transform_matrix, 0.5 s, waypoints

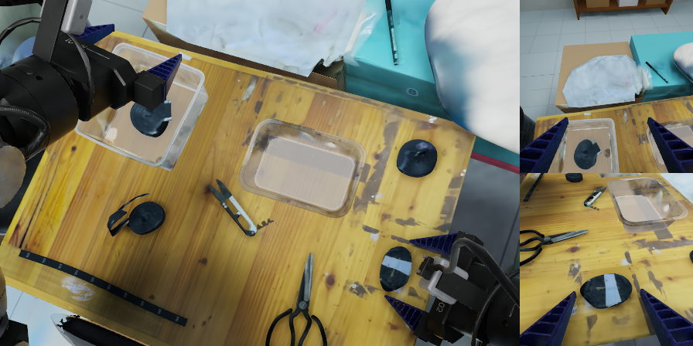R 299 -164 15, 9 82 -57, 99 -11 0, 84. L 435 223 241, 80 -12 -59, -14 -99 1, 103. Camera 209 -142 857, 18 25 -95, 35 -92 -18
right matrix: 0.060 0.994 0.091 0.299 0.564 -0.109 0.819 -0.164 0.824 0.002 -0.567 0.015; gripper: 0.084
left matrix: 0.584 -0.142 0.799 0.435 -0.075 -0.990 -0.122 0.223 0.808 0.011 -0.588 0.241; gripper: 0.103

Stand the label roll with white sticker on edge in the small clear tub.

right matrix: 0.050 0.995 0.090 0.299 0.560 -0.103 0.822 -0.164 0.827 0.009 -0.562 0.013; gripper: 0.023
